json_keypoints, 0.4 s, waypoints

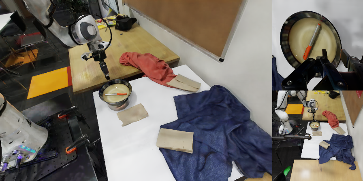R 452 175 150, -4 -40 -91, 11 91 -41, 35. Camera 299 -502 683, 32 63 -71, 85 -52 -9
{"arm": {"points": [457.3, 223.3, 260.0, 448.9, 150.2, 161.4, 455.2, 199.7, 139.3]}}

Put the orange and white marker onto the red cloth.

{"arm": {"points": [457.5, 102.8, 259.1, 442.0, 74.5, 140.4, 468.4, 122.0, 138.1]}}
